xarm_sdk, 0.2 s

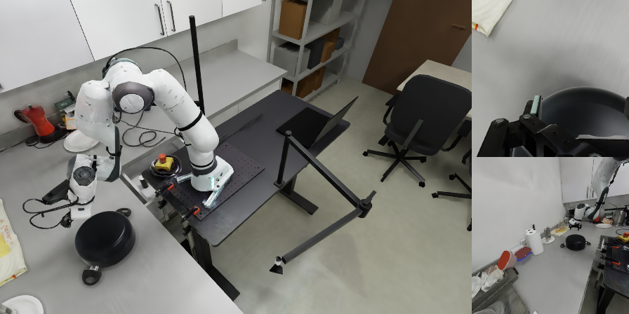R 540 -207 177, 32 -36 -88, -90 -40 -16, 84. Camera 498 707 1187, -50 -48 -72, -70 72 0
arm.set_servo_cartesian([540.4, -206.7, 177.3, -169.6, -26.9, -70.7])
arm.set_gripper_position(849)

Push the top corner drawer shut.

arm.set_servo_cartesian([492.9, -208.2, 169.6, -179.8, -27.2, -44.0])
arm.set_gripper_position(850)
